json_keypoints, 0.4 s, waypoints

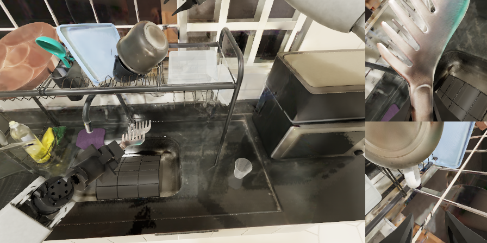R 781 88 608, 21 71 -67, 31 60 74, 35. L 467 252 307, 82 -37 -44, -57 -60 -56, 20. Base. Head 0 49. Camera 158 59 786, 66 -1 -75, -1 -100 0
{"right": {"points": [755.8, 2.1, 687.6, 772.8, 71.3, 587.2, 790.2, 104.3, 628.1]}, "left": {"points": [368.5, 296.5, 359.9, 454.9, 239.8, 295.6, 478.1, 263.9, 318.2]}, "base": [0.0, 0.0, 0.000], "head": [0.000, 0.851]}

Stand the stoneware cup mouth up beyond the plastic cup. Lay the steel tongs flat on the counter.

{"right": {"points": [754.2, 10.1, 660.9, 776.4, 77.9, 560.5, 783.3, 114.5, 602.4]}, "left": {"points": [402.0, 169.3, 325.0, 467.6, 118.4, 237.7, 483.3, 125.8, 247.6]}}
